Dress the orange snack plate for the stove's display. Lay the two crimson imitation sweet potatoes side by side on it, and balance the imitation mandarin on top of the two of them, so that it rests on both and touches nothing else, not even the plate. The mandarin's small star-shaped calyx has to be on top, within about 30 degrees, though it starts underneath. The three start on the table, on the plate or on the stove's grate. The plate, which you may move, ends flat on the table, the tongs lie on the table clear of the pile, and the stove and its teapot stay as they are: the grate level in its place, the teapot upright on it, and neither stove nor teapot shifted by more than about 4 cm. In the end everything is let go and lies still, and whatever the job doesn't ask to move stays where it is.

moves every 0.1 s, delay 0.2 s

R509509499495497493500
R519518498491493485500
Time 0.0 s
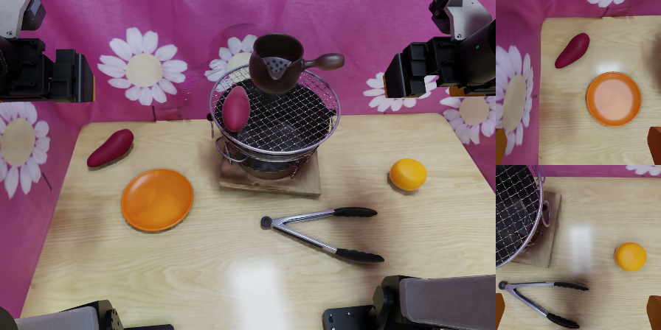C554 R565569342493588546599501512093 L430568329493587549599501511093

R531534498483487476500
R540545497476482470500
R542551500472478469500
R543552503470476470500
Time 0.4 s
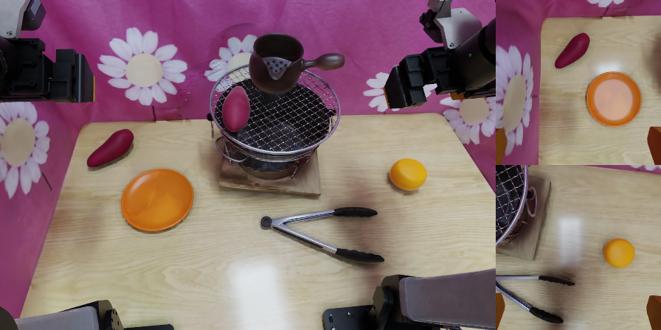C554 R570577343504593536597488522093 L430568329493587549599501511093

R539550506469475472500
R536549509470474474500
R531547511469472477500
R527546512468471479500
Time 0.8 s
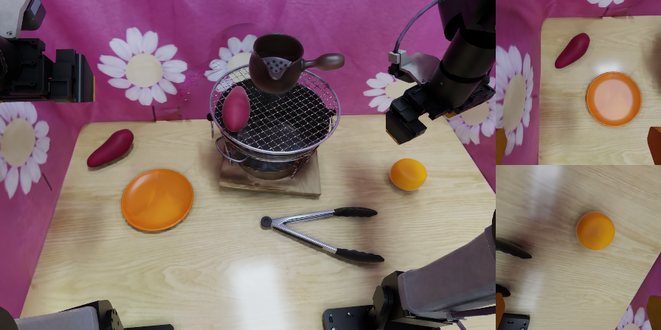C554 R581595346523597509583476550093 L430568329493587549599501511093

R522544514467469481500
R518543514466468482500
R514537513468471485500
R512531513471473487500
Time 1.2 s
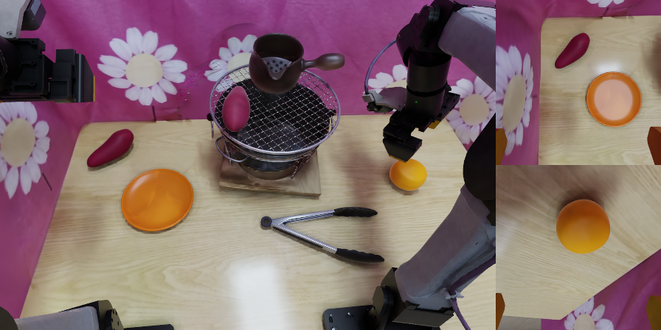C554 R587612351539591488562483577093 L430568329493587549599501511093

R507520512480481491500
R502513509486488494500
R501503504491494496500
R501498501494496497500
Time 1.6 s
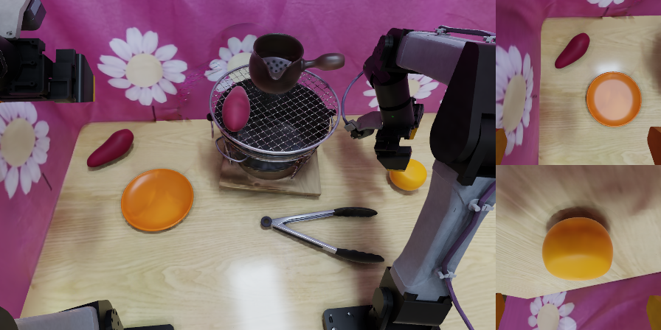C554 R589624354549584477545498589093 L430568329493587549599501511093

R502496498494497497500
R502495497494497497500
R502495496495497497500
R502496496494497497500
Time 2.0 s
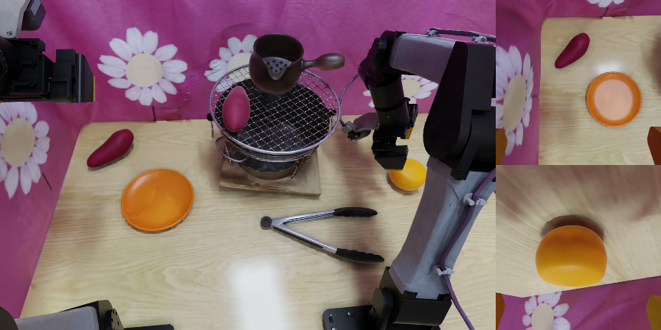C554 R588624356550584478544498590093 L430568329493587549599501511093

R501497495494498498500
R500497494494498499500
R500498493495499499500
R500498494497500500500
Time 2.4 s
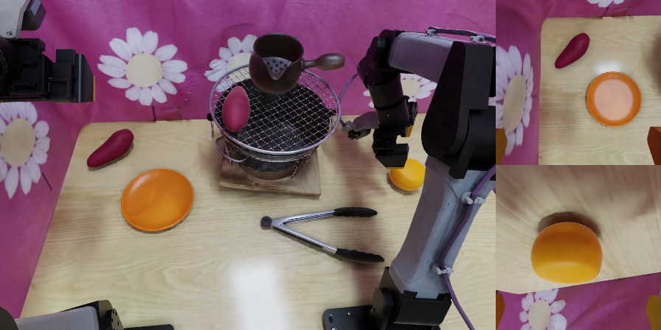C554 R589624356552582477542499591093 L430568329493587549599501511093

R500499496
hold
hold
hold
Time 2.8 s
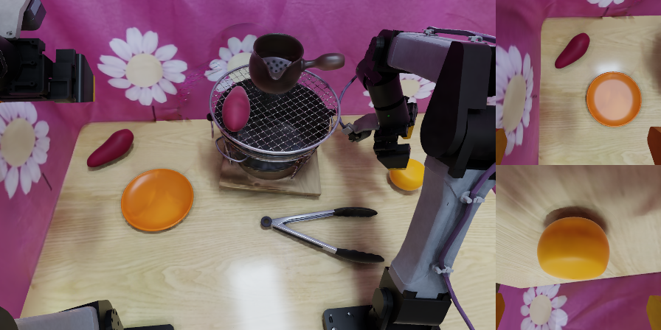C554 R589623355553581475541502591093 L430568329493587549599501511093

hold
R506511503503499500500
R511522506506498500500
R518533504507498499500
R525537503508499499500
R527531501507500499500
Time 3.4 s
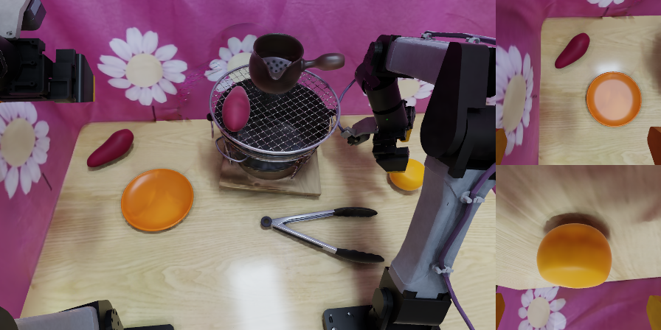C554 R589629354553581475539503592093 L430568329493587549599501511093

R525525499506501499500
R518517497504501499500
R513513493502502499500
R509508496
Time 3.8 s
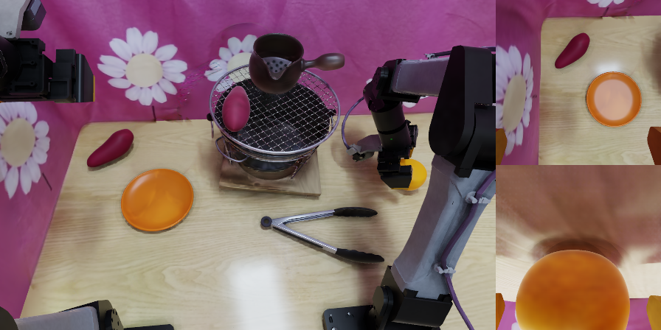C554 R596637350552581475540503592093 L430568329493587549599501511093

R507505499
R506503501503501499500
R506503501503501499500
R506503501
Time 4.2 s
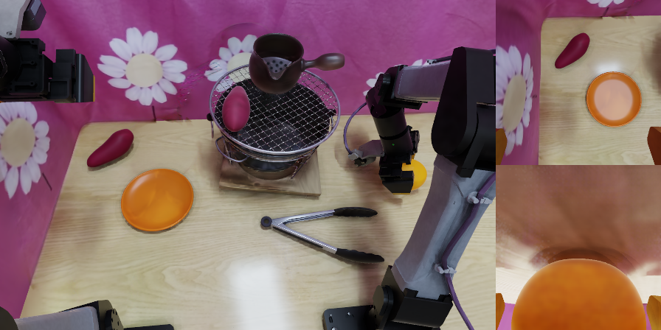C554 R596639349552581474540504591093 L430568329493587549599501511093

R506503501
R505502501
R504500501
R502499501
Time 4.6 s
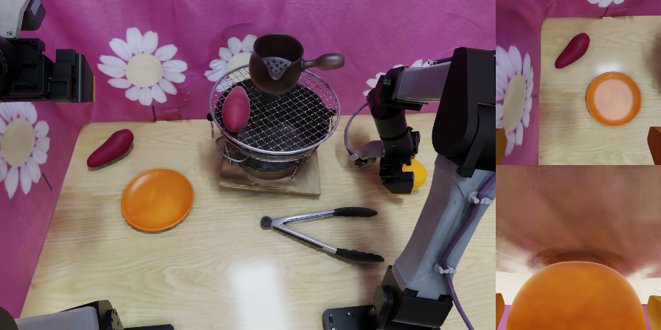C554 R598640349552581474541502591093 L430568329493587549599501511093

hold
hold
hold
hold
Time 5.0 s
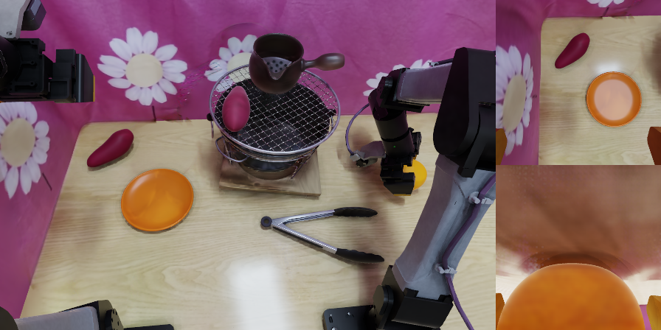C554 R598640350553581475541501591093 L430568329493587549599501511093

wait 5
R500498500500500500495
R500498500500500500495
R500498500500500500492
R500498500500500500492
R500499500500500500492
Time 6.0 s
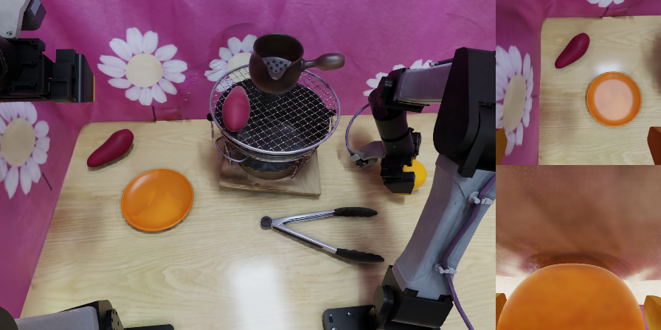C554 R598640350553581475541501591086 L430568329493587549599501511093

R500499500500500500492
R500500499500500500492
R500500499500500500492
R500500499500500500492
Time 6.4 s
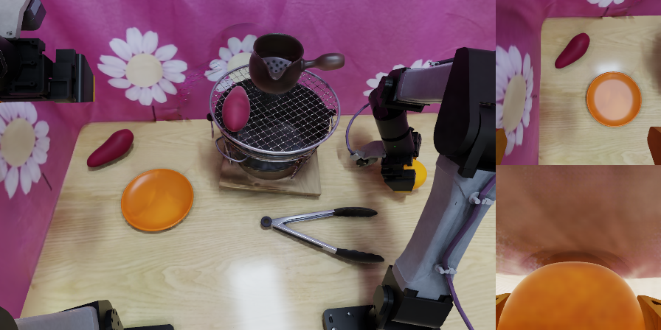C554 R598640350553581475541501591075 L430568329493587549599501511093

R500500499500500500492
R500500500500500500495
R500500500500500500506
R496485495497500501500
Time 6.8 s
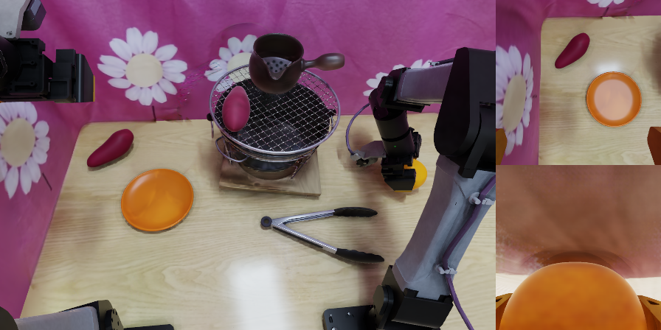C554 R598640349553581475541501591073 L430568329493587549599501511093

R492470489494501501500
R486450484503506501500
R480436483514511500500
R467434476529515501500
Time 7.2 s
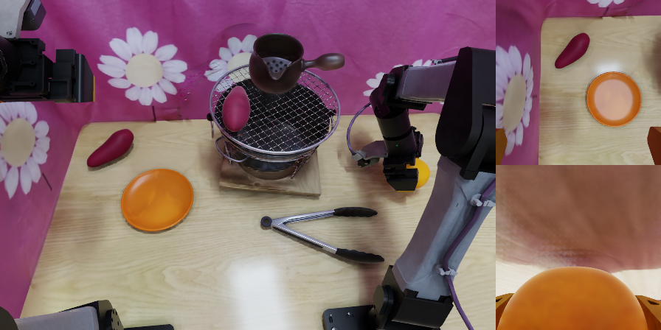C554 R598634347552581473542504591074 L430568329493587549599501511093

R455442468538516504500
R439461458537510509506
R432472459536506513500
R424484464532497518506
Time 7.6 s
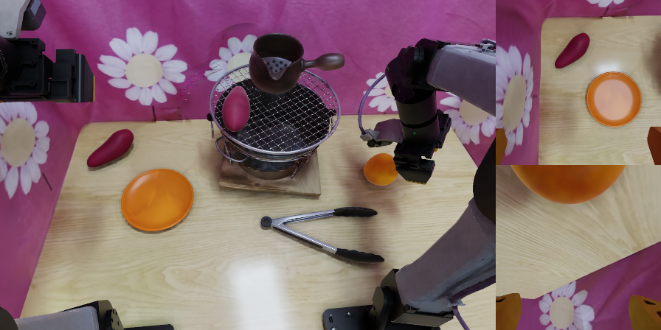C554 R588611337551586498550471581068 L430568329493587549599501511093

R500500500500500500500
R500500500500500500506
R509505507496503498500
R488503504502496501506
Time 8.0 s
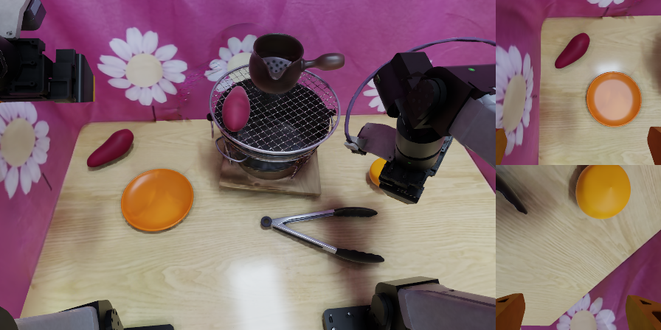C554 R580605328548587513552460575063 L430568329493587549599501511093

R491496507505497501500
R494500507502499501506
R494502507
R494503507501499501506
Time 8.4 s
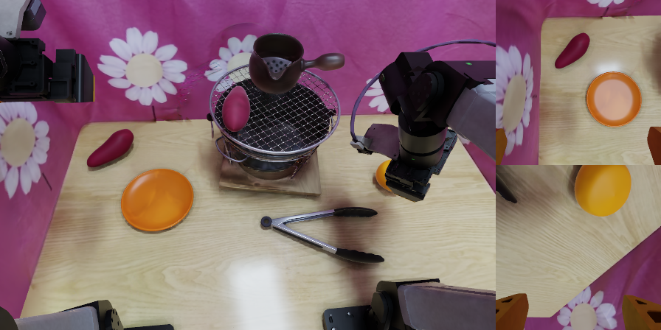C554 R578605328547587516550459576059 L430568329493587549599501511093

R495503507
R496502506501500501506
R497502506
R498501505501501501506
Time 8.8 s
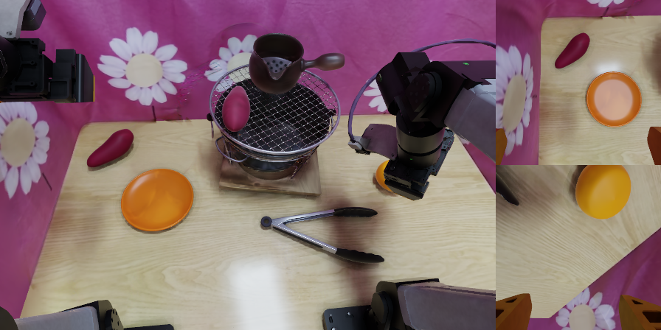C554 R577606328547587516548459578054 L430568329493587549599501511093

R499500504
R499499503502501501506
R499498503
R499498502502500501506
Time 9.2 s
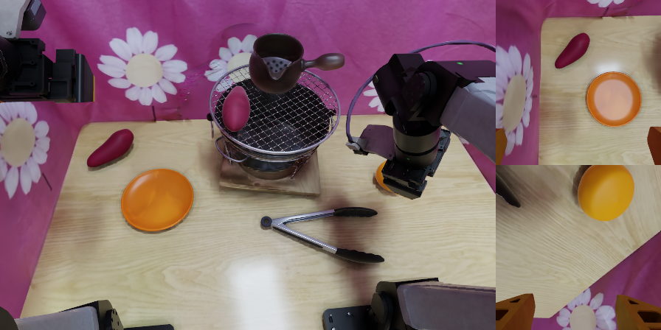C554 R577606329547587515549460577050 L430568329493587549599501511093

R499498502
R499498501501500501506
hold
R500498500501500500506
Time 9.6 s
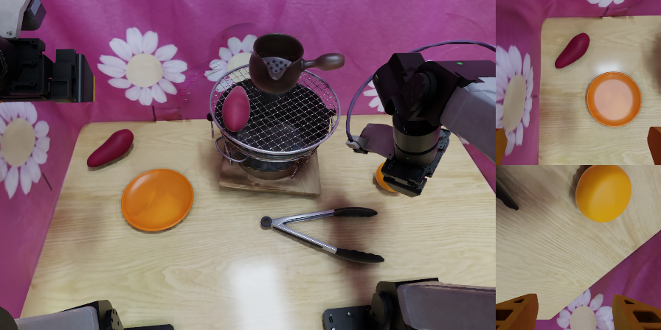C554 R577606329547587516549459577045 L430568329493587549599501511093

hold
R500499500500500500506
hold
R500499500500500500506
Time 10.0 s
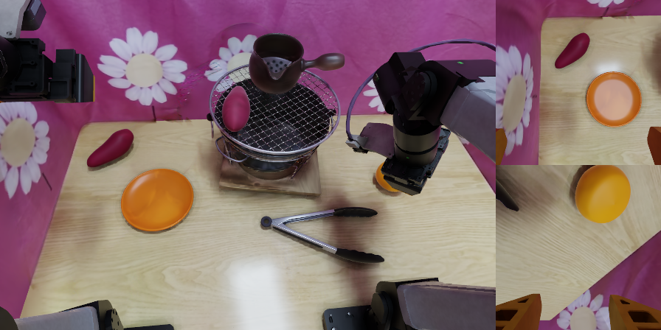C554 R577606329547587516549459577040 L430568329493587549599501511093

hold
R500500499500500500506
hold
R500500500500500500506
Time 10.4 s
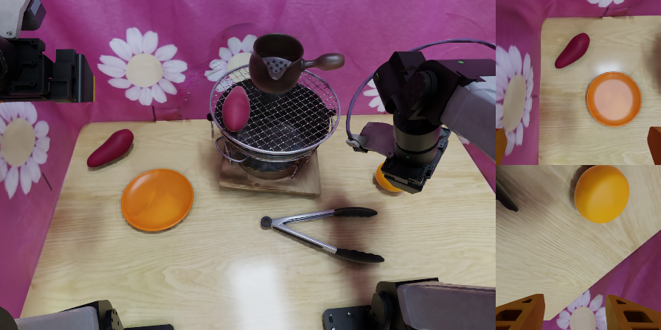C554 R577606329547587516549459577036 L430568329493587549599501511093

hold
R500500499500500500506
hold
R500500500500500500506
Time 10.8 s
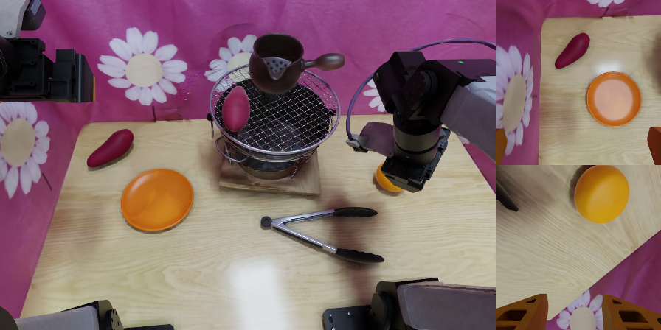C554 R577606329547587516549459577031 L430568329493587549599501511093

hold
R500500500500500500506
hold
R500500500500500500506
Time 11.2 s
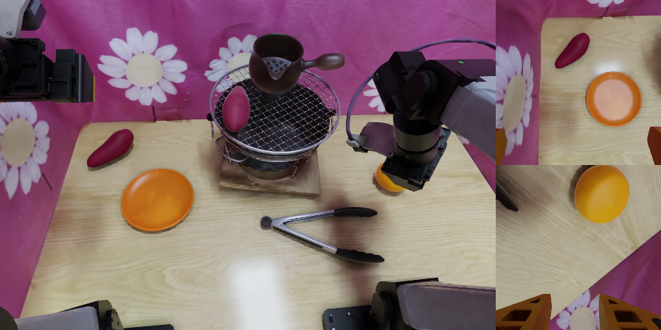C554 R577606329547587516549459577027 L430568329493587549599501511093

hold
R500500500500500500506
hold
R500500500500500500506
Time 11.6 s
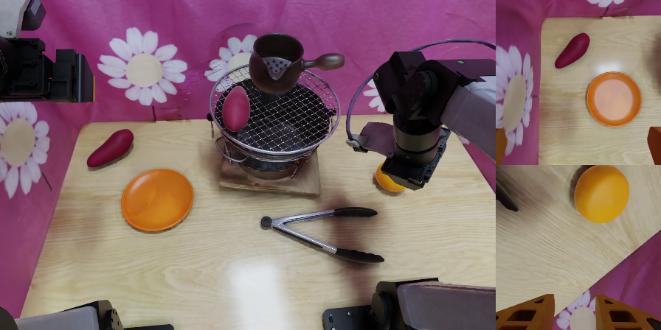C554 R577606329547587516549459577022 L430568329493587549599501511093

hold
R500500500500500500506
hold
R500500500500500500506
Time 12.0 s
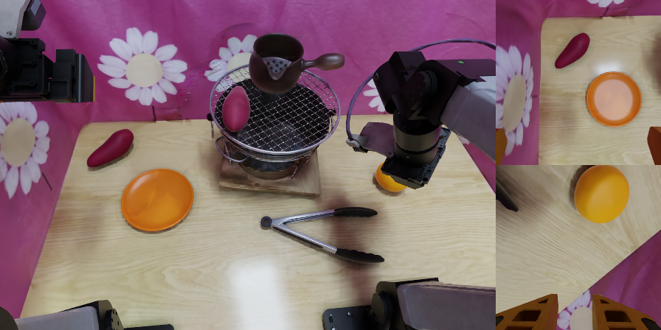C554 R577606329547587516549459577018 L430568329493587549599501511093

hold
R500500500500500500506
hold
R500500500500500500506
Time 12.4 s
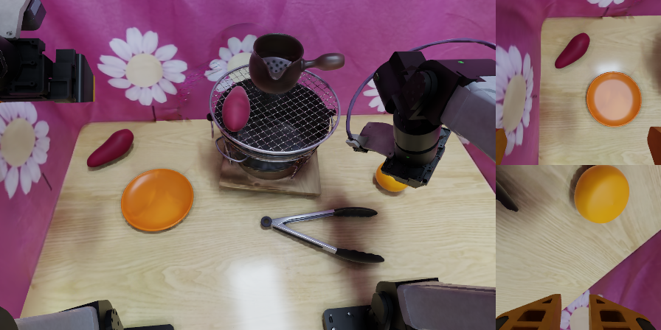C554 R577606329547587516549459577013 L430568329493587549599501511093

hold
R500500500500500500506
hold
R500500500500500500506
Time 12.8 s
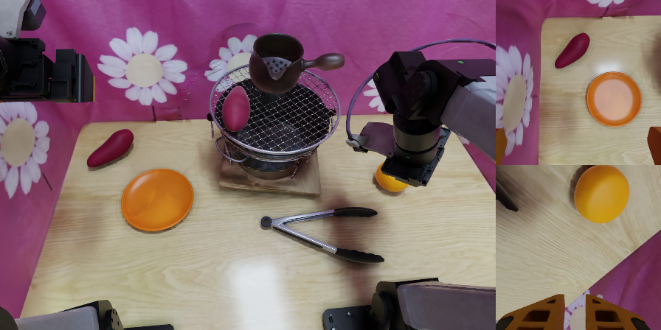C554 R577606329547587516549459577008 L430568329493587549599501511093

hold
R500500500500500500506
hold
R500500500500500500506
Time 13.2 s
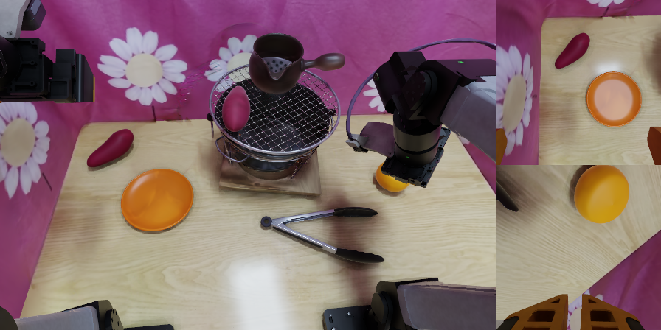C554 R577606329547587516549459577004 L430568329493587549599501511093

hold
R500500500500500500506
hold
R500500500500500500506
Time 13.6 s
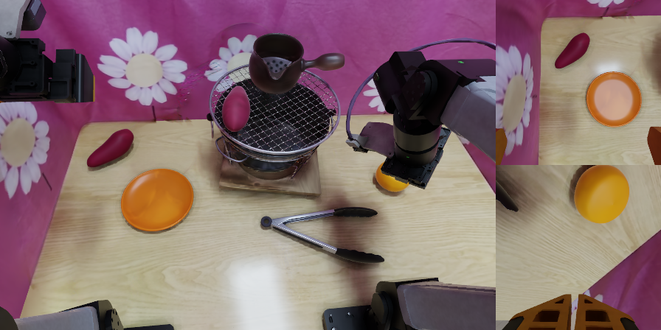C554 R577606329547587516549459577000 L430568329493587549599501511093

R501505508497492499540
R501509516493485497540
R503517527486475495540
R503526536480468492540
R505530541476464492540
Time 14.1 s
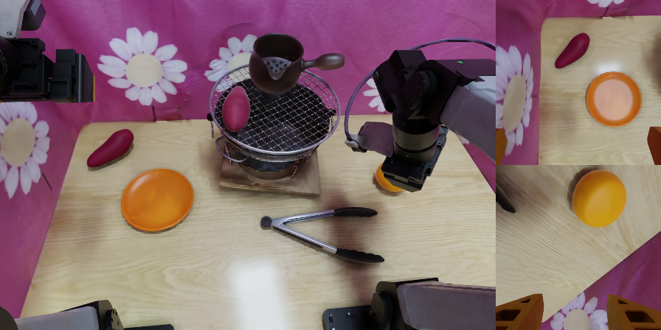C554 R577607332546587518541461583047 L430568329493587549599501511093

R506530542475462492526
R505526538476464493511
R503523533476466494500
R501516523482476496500
